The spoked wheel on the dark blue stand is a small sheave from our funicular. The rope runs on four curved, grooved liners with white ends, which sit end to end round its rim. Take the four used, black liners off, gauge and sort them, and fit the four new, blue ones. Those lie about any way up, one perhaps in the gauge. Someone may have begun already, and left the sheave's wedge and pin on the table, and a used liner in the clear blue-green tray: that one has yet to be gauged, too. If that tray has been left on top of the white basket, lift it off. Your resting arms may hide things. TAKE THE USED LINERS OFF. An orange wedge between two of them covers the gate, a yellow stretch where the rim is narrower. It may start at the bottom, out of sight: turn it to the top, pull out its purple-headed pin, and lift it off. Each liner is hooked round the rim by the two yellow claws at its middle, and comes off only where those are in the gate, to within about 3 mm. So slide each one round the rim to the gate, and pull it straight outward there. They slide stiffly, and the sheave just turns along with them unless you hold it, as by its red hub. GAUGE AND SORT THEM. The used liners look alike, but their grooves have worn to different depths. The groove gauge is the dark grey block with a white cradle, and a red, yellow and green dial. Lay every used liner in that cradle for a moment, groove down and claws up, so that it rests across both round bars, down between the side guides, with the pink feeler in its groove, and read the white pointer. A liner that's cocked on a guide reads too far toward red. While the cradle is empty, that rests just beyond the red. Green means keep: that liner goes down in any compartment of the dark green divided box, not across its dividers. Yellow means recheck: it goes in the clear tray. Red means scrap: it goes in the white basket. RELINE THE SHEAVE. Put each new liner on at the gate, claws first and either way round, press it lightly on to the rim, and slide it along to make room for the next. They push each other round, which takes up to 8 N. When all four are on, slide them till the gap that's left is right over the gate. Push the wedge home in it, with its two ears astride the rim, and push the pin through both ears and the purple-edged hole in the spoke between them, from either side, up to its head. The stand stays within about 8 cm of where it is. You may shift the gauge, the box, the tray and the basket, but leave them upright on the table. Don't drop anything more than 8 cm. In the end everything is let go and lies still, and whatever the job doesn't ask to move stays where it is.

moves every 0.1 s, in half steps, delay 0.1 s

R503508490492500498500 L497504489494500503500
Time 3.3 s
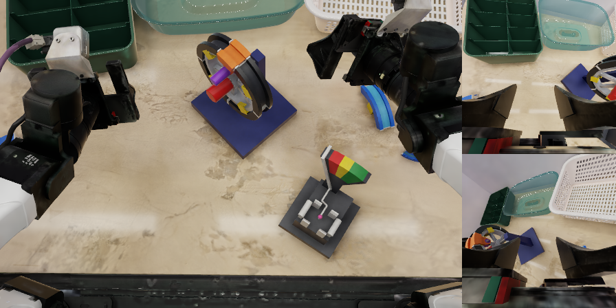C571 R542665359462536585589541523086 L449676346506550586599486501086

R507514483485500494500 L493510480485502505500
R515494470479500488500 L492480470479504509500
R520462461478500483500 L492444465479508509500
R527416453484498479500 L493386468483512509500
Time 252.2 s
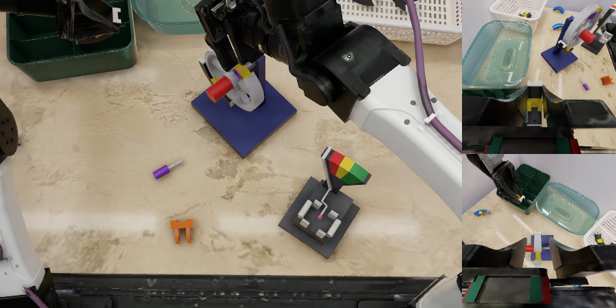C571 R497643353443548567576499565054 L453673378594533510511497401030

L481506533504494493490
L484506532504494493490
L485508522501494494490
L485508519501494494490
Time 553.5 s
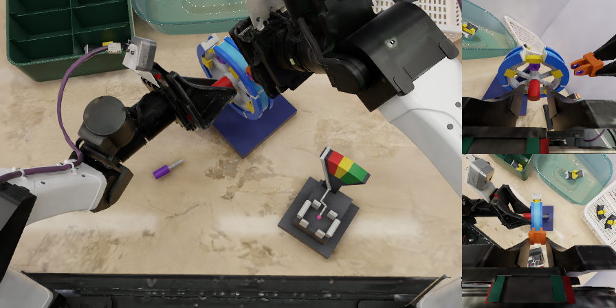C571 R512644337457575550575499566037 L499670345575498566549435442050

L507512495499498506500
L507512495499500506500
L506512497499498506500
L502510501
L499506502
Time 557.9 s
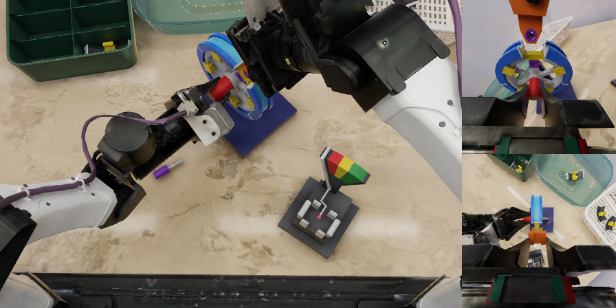C571 R511646339456574551575499566037 L499672345575502566557548433024

R496518507 L502496497506498501490
R494516506 L502496497
R494516506 L502496497
R497516505 L502496497
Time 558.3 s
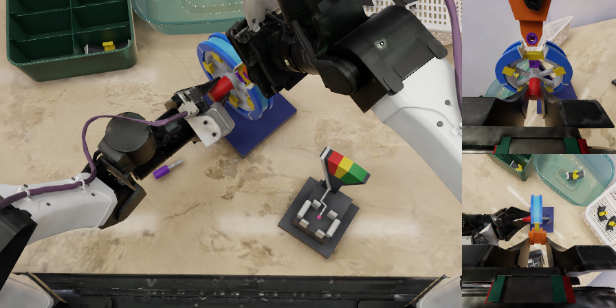C571 R511647339456574551575499566037 L499672345575502566557548434024

R497514505 L502496497
R498510503 L503498495
R498504503 L503496495
L502496497
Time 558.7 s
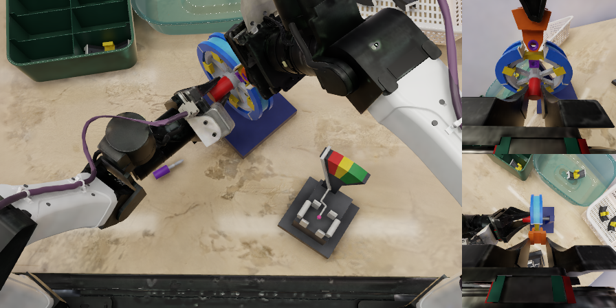C571 R510648339456574551575499566037 L499672345575502566557549434024

L502496497
L503498495
L502496497
L503496495
R503502499498502496490 L502496497
R501504498 L503498495
R500504500 L503498495
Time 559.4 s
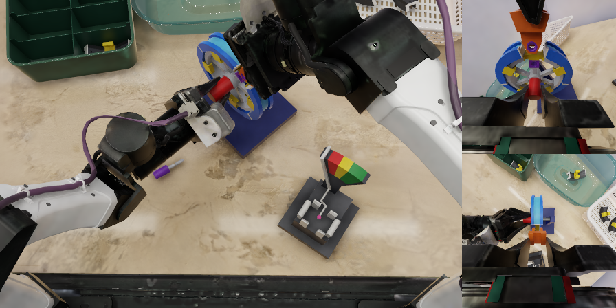C571 R510649339456574550575500566037 L499672345575502566557549434024

R501500498 L502496497
R502494497 L503496495
R502492497 L503496495
R502492497 L502496497
R502492497 L502498497
R502492497 L503496495
R502492497 L503496495
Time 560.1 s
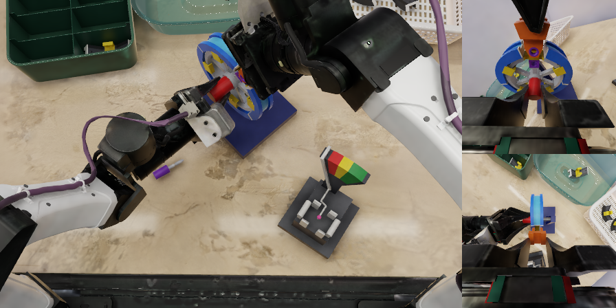C571 R509650340457575549575500566037 L499672345575502566557549434024

R501492498 L502496497
R501494498 L502496497
R500496500 L503496495
L503496495
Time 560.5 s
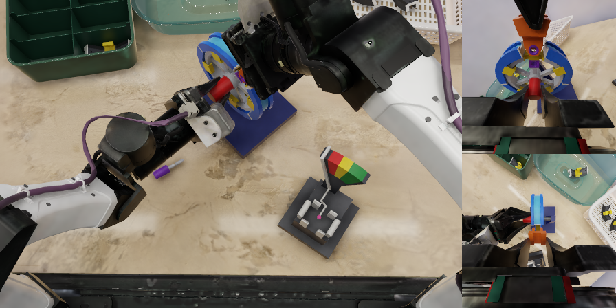C571 R509650339457575549575500566037 L499672345575502566557549434024

L503496495
L503496495
L502496497
L503498495
R501500503 L503496495
R500502504 L503496495
R500504504499500502490 L502496497
R499508506 L503496495
R499508506 L502498497
R499508506 L503498495
R499508506 L503498495
R499508506 L503496495
R499508506 L503496495
R499508506 L502496497
R499508506 L503496495
R499508506 L503498495
R498508503 L502496497
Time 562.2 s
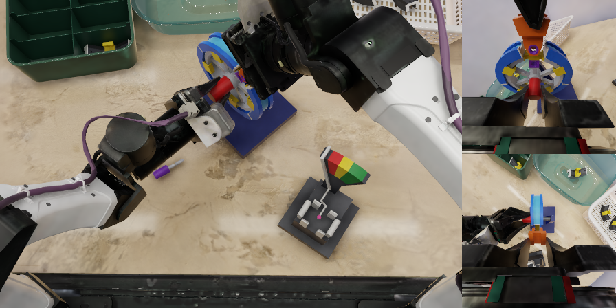C571 R510649339457575550575499566037 L499672345575502566557549434024

R497508501 L502496497
R498508499 L503496495
R500506500 L503496495
L502496497
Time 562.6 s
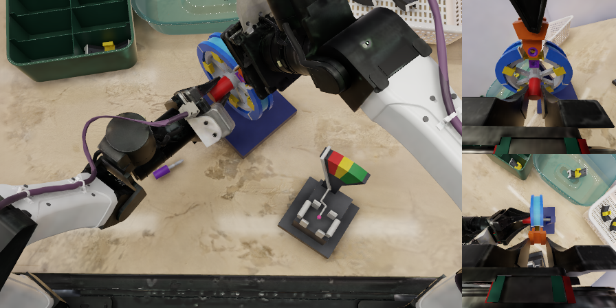C571 R509650340457575550575499566037 L499672345575502566557549434024

L503496495
L503496495
L502498497
R501500503 L502496497
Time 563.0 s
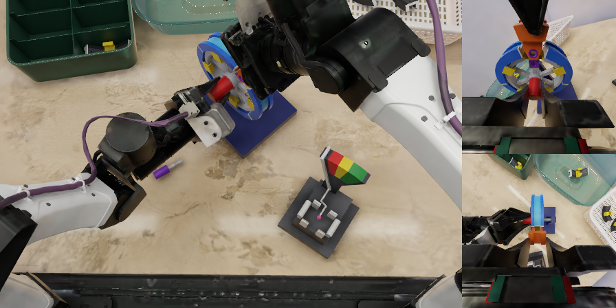C571 R509651340457575549575500566037 L499672345575502566557549434024

R497500505 L503496495
R494508510502502501490 L503496495
R489512515 L502498497
R490508513 L503498495
R491508511 L502496497
